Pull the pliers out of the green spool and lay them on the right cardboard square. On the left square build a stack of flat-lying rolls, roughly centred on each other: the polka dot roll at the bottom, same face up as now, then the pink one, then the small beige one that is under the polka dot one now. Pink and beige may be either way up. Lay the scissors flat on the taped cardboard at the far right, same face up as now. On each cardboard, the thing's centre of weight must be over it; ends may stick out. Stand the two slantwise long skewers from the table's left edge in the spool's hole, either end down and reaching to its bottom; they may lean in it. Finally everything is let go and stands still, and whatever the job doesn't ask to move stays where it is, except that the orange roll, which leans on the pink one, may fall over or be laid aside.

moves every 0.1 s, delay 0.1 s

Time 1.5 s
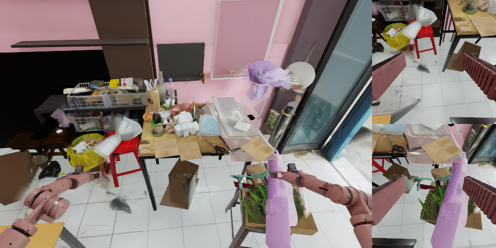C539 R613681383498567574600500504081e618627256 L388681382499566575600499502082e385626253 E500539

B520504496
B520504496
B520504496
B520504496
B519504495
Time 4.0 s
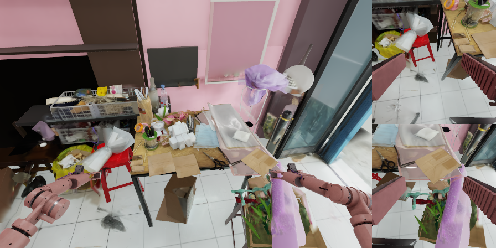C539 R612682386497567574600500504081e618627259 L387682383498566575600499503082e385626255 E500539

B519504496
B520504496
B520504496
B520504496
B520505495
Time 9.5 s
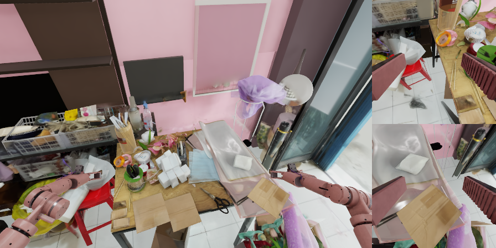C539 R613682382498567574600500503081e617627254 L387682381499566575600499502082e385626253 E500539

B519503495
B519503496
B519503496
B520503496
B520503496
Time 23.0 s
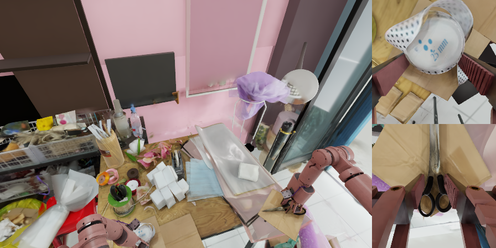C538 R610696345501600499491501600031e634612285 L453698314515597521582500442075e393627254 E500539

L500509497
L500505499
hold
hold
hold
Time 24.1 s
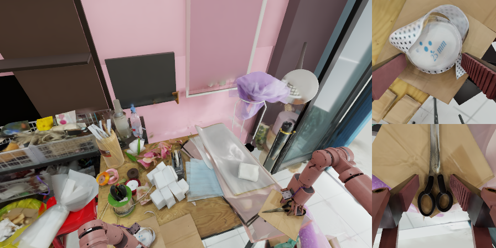C538 R610696345501600500490501600049e634612285 L453700314515597521581500442081e392627253 E500539

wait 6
R500497500 L499498499
R500493500 L498497497
R500484500 L497491496
R501477500500501500500 L495486493
R503476500501506501500 L494477497501499499500
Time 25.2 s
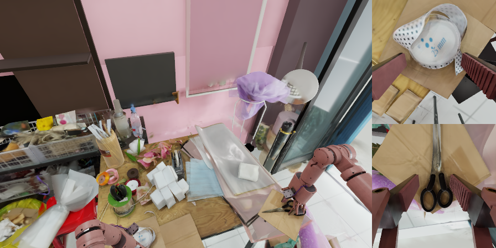C539 R610691344501600499491501600049e636611285 L452697312515597521582500442081e392627252 E500539

R506476499502510502500 L492471502502497499500
R510478497502516503508 L489468513506492499500
R513480496503521504508 L486466522510487498500e510500483
R515481495503524505511 L485468526515480497500e513498469
R516482494503525505507 L484471526518474496500
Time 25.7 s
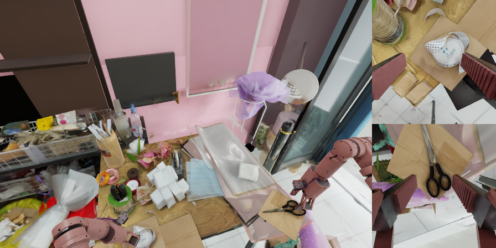C539 R615678343495600505525497597057e640611281 L444679321511591539592505461081e394626245 E500539

R515482494503525505509 L484474524519473496500
R515482494502525505506 L485475523519473496500
R515482494502525505509 L485475523518476496500e522491473
R515482494503525505507 L484475523517477497500e524493482
R514482495503524505515 L484478521512481498500
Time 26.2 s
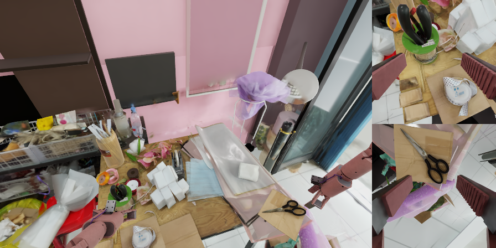C539 R623668340490599514567496574069e642614273 L435664335490571569599502512081e402623232 E500539

R514483495503524504512 L487478522509487499500
R513484495503522504508 L491483517506492499500
R512485495502520504500 L495490511503497499500
R508490497502514503500 L497496505
R505494499502509502500e502501495 Le495503507
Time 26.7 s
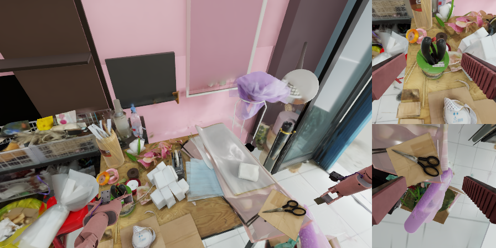C539 R630660338490597523590499544080e641616268 L431658342482565573597499524081e407623233 E500539

R502498499500505501500e504499497 Le495503506
hold
hold
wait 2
L500502502
L500504503
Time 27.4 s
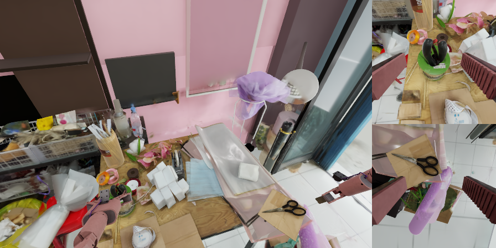C539 R630659337490597523592500540080e641616267 L431658342482565574597500524081e406624234 E500539

L499508508
L498512512
L497514515
L497516517501501501500e488506518
L497514515e487505518
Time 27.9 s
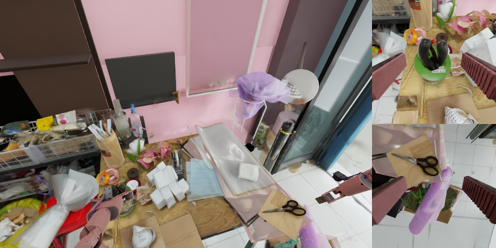C539 R630659337490597523592500540080e641616267 L430664348482565574597499524081e404625238 E500539

L497511514
L498508510
L498506508
L498504505
L499503503
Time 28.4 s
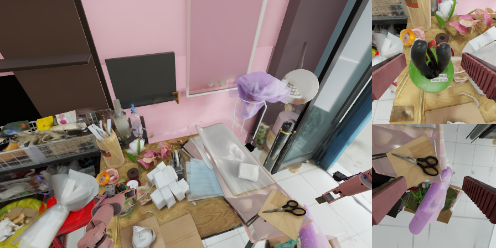C539 R630659337490597523592500540080e641616267 L429668353482564574597500524081e401626244 E500539

L500502502500500500460
L500500501500500500460e496501504
L500500500500500500460
L500500500500500500460
L500500500500500500460
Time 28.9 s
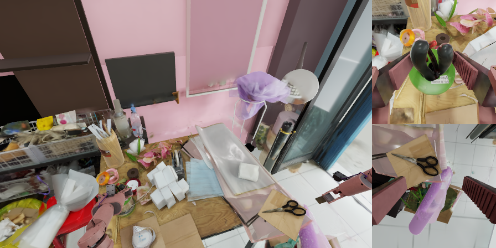C539 R630659337490597523592500540080e641616267 L429669353482564574597500524060e401626245 E500539

L500500501500500500460
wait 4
L500498500
L500495500
L500489500
L500483500
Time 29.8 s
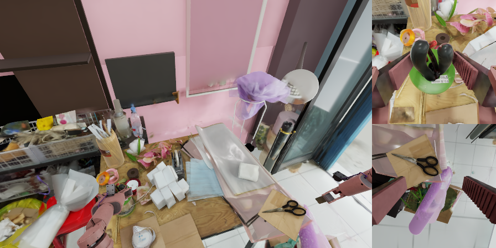C539 R630659337490597523592500540080e641616267 L429667353482565574597500524060e401626245 E500539

L501476500
L501470500
L504470500500506503490
L507473499500512507490e495502509
L511482496499522514490
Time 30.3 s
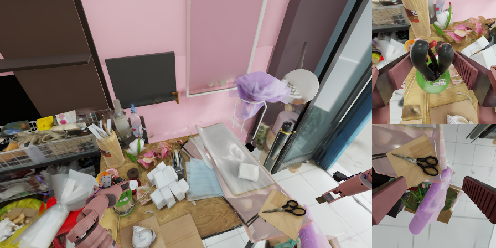C539 R630659337490597523592500540080e641616267 L430653353485564575599506515060e401626248 E500539

L516488494499531519490
L518492493499535522490
L518494493499537524490e473501510
L519497493499537524490e477499509
L519500491500535523490
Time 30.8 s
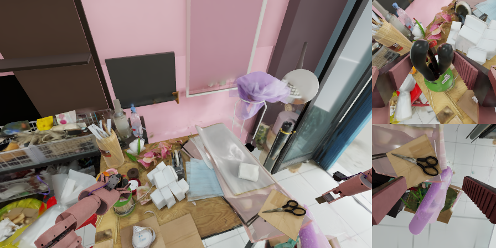C539 R630659337490597523592500540080e641616267 L440648349509565575576544453060e388627254 E500539

L522504490504536525490
L526509488507537527490e477496512
L527514487509536527490e484497506
L527518485509535526490
L528519484510536528490
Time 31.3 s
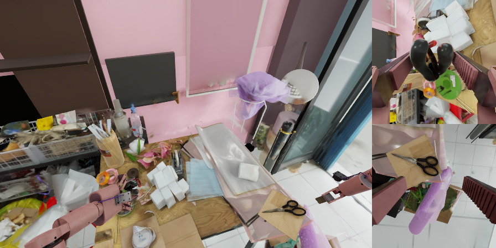C539 R630659337490597523592500540080e641616267 L454654342527566570503573431060e377625261 E500539

L529518485511537528490e501501500
L529519485510536527490
L528520485510536527490
L529520485511536527490e515504498
L529521485511534526490e521505493
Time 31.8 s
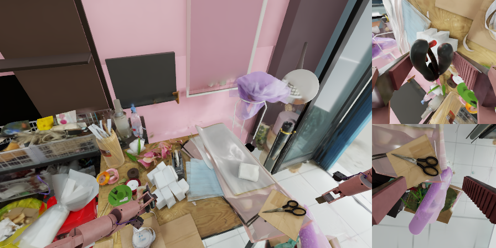C539 R630659337490597523592500540080e641616267 L470663334539569560427564475060e378625264 E500539

L529528482513533526490
L530534481517533526490
L529539480519533525490e519505480
L529542480519532525490e519504481
L521541483515524520490
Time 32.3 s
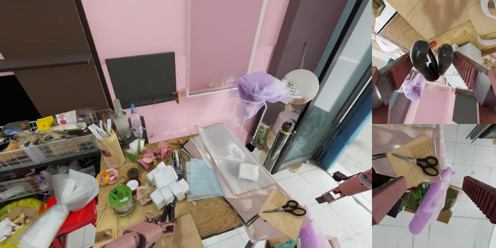C539 R630659337490597523592500540080e641616267 L485682324542570558411517543060e387627259 E500539

L516536488511517513490
L508531494506510507490e509501491
L503526498502504503490e509501485
L499520499
L500514500
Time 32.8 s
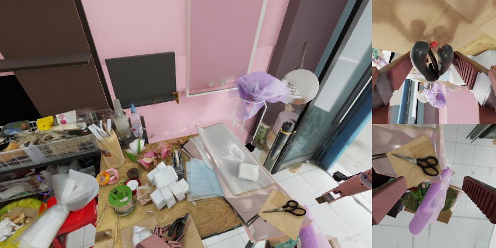C539 R630659337490597523592500540080e641616267 L489698320542570558419500559060e392627255 E500539

L500508500e508500484
L500504500e509500478
L499503499
hold
hold
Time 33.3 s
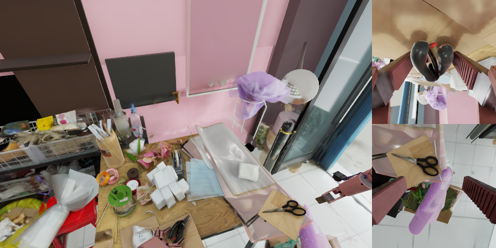C539 R630659337490597523592500540080e641616267 L490700321542570558419501558060e395627250 E500539

hold
L500500500500500500517
L500501500500500500517
L500501500500500500515
L499500500500500500505
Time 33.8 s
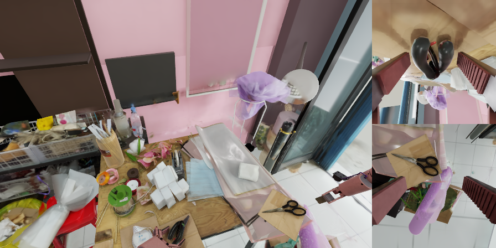C539 R630659337490597523592500540080e641616267 L490699321542570558419501558075e395627250 E500539

hold
hold
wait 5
L499497499
L498493497
L496484495499499499500e501498477
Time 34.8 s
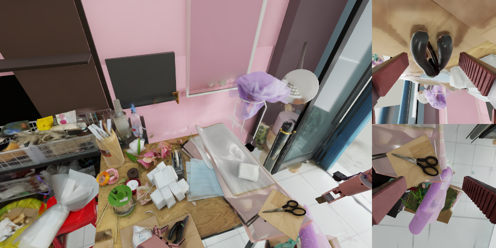C539 R630659337490597523592500540080e641616267 L489697321542569558419500558076e394627248 E500539

L494477493499498499500e502497469
L486472498493489493500
L482467504489483487500
L476463513484474479505
L470462520479467474505e517493472
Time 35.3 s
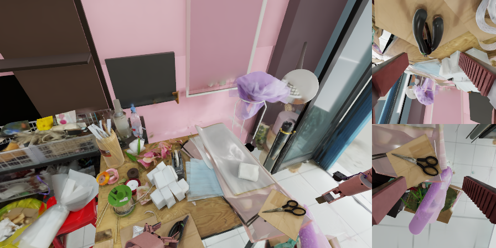C539 R630659337490597523592500540080e641616267 L481681322541570558410525535077e396625237 E500539

L466467525478464474505e526493480
L465472527477463475500
L461477531477462476500
L458480535476461476500
L456482537476460476500e519505545
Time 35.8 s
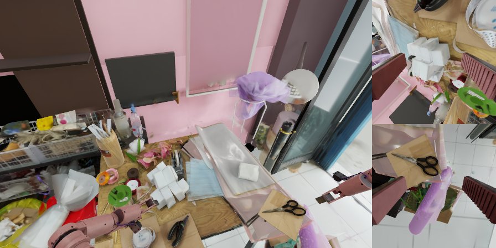C539 R630659337490597523592500540080e641616267 L460668336536578551435560454081e409622237 E500539

L456481539476460477500e508506559
L455486540478462481500
L457490540479462483500
L454499540479462487500e493495563
L452504543480462490500e480492565
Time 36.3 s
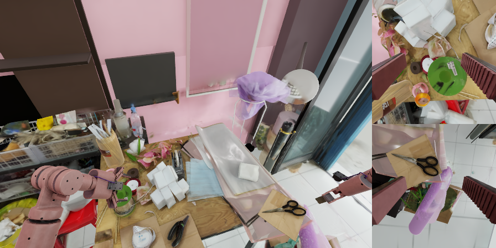C539 R630659337490597523592500540080e641616267 L437664355531587539511538408081e416620265 E500539

L449509542481464494500
L452511540480465494500
L457514537484471495500
L460516535489477496500
L464522529493485497500e472487529
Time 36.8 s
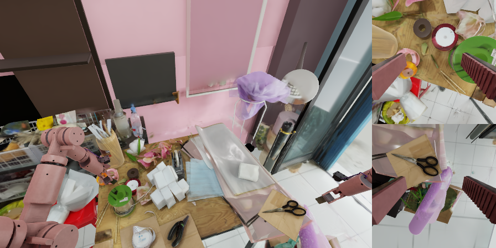C539 R630659337490597523592500540080e641616267 L413673374521595524564505424081e407613292 E500539

L468525526497490498500
L471525521498493499500
L475522518498494499500
L482515513499496499500
L489509508
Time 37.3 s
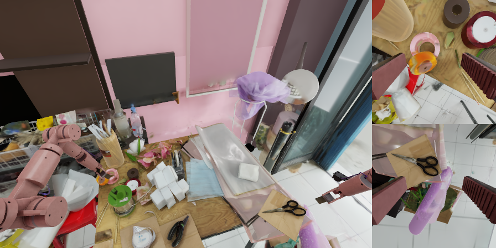C539 R630659337490597523592500540080e641616267 L400684385521595522574500433081e396608302 E500539

L495505504
L498501501
hold
hold
L501503501
L501505502
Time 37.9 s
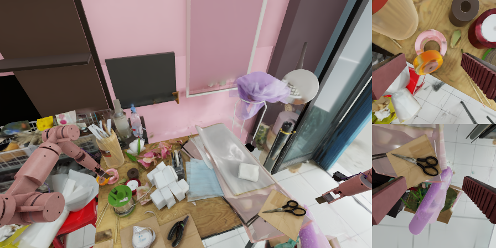C539 R630659337490597523592500540080e641616267 L399686386521595523574500433081e394606304 E500539

L502511504500499500500
L503516506
L504519507
L504521508
L504519507
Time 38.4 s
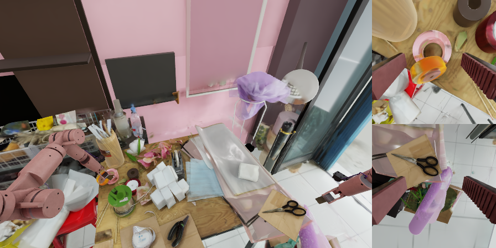C539 R630659337490597523592500540080e641616267 L400695389521595523575500433081e394604307 E500539

L503516506
L502513504
L502509503
L501506502
L501503501
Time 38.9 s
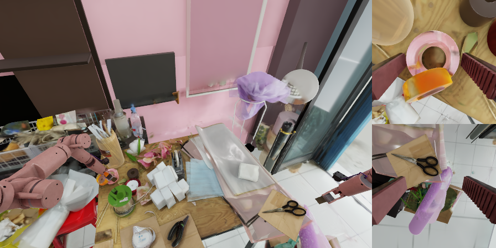C538 R630659337490597523592500540080e641616267 L402701391521595523575500433081e393600311 E500539

L501501500500500500474
L500500500500500500474
L500500501500500500482
L500501500500500500489
L500500500500500500489
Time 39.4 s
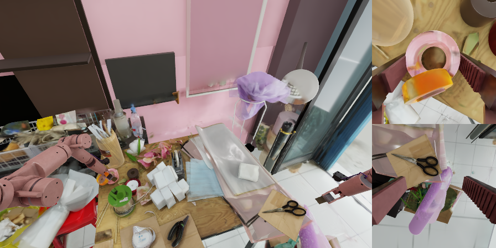C538 R630659337490597523592500540080e641616267 L402701391521595523575500433067e393599312 E500539

L500500500500500500489
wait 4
L501500501500498500490
L502499501
L505496503500495500490
L507493505500491500490
L508487504500490500490
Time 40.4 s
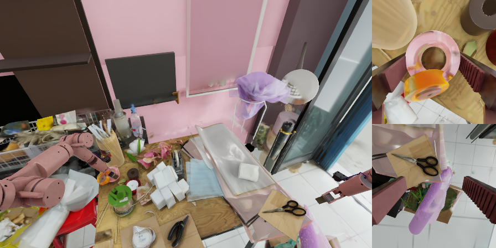C538 R630659337490597523592500540080e641616267 L404698394519595525580500439067e395600310 E500539

L507483504500491500490
L509475498500494500490
L511468492500496500490
L516464482501499499490
L520460474501502499490
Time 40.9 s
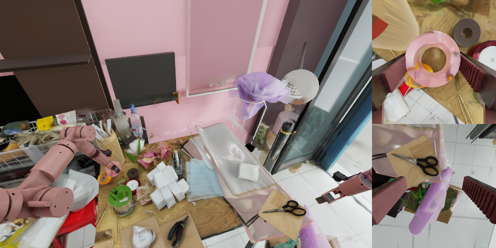C539 R630659337490597523592500540080e641616267 L409683390517595527585500447068e404605304 E500539

L524464466500506500490
L527467462500510500490
L531477455500517500490
L533487451500522499490
L534495448500525499490e503517472
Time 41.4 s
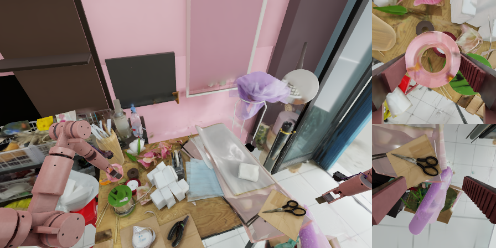C539 R630659337490597523592500540080e641616267 L423668368523595521568500426068e414612291 E500539

L535498448500527500490e498517473
L535501446500528500490
L536501445500528500490
L532506450499523500490
L529512455499519500490e491513475
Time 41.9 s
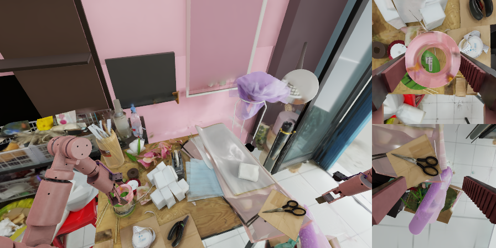C539 R630659337490597523592500540080e641616267 L442668340531595507523500403068e415619277 E500539

L525522461500513500490e484514472
L520530465500508500490
L518533468499505500490
L518535469499505500490
L513532475499503500490e481508480
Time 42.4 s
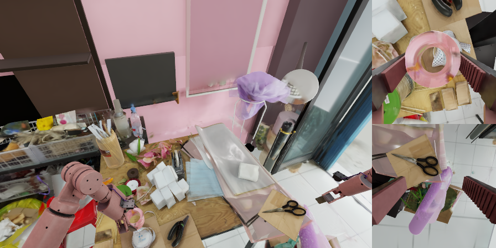C539 R630659337490597523592500540080e641616267 L454682323532595503506501400068e411623264 E500539

L509528480499502500490e477507487
L503522488
L501516493
L500509497
L500504499e491502502
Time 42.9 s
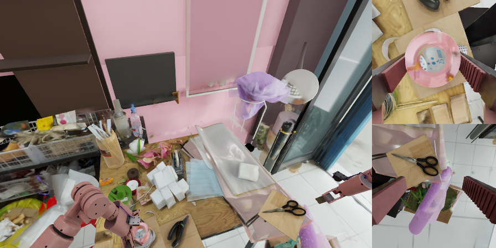C539 R630659337490597523592500540080e641616267 L456692317532595501504500400068e406625258 E500539

Le491502503
hold
hold
hold
L500500501500499500515
